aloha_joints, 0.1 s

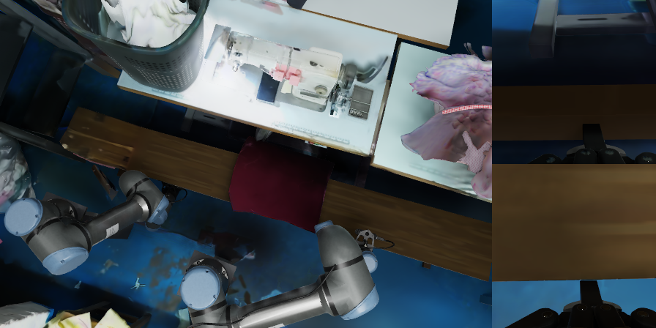R joints -139 -166 -95 2 100 -54, 336 -825 416, 25 -4 -97, 6 -100 6, 0. L joints -115 -231 -52 64 115 -19, 377 84 148, 82 7 -57, 9 -100 0, 0. Camera 170 -370 2155, 19 7 -98, 36 -93 0
[-2.013, -4.030, -0.909, 1.124, 2.004, -0.330, 0.00, -2.435, -2.894, -1.659, 0.040, 1.739, -0.935, 0.00]

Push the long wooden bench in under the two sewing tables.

[-2.009, -4.027, -0.904, 1.123, 2.002, -0.329, 0.00, -2.425, -2.892, -1.654, 0.038, 1.740, -0.932, 0.00]
